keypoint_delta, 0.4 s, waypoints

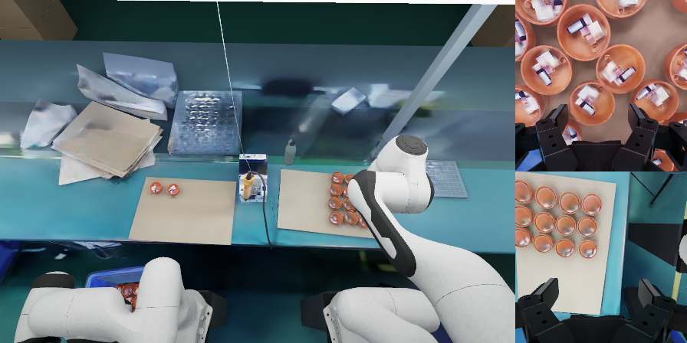R 342 837 335, -2 100 -2, -1 -2 -100, 85. L -657 1483 -13, 0 100 -2, 77 -2 -64, 66. Camera 1141, 0 88 47, 100 0 0

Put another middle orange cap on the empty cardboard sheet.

L493530502502501506499500503
